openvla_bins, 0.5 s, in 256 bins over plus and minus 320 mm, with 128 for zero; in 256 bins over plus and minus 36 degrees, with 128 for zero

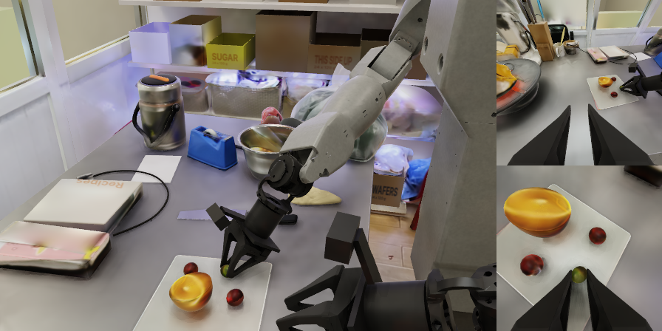R -36 193 813, -55 82 15, -43 -43 79, 22. L 47 160 464, -84 19 51, 40 -44 81, 27. Camera 580, -1 -88 -48

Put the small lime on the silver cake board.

128 128 127 128 128 128 55 128 128 128 128 128 128 79
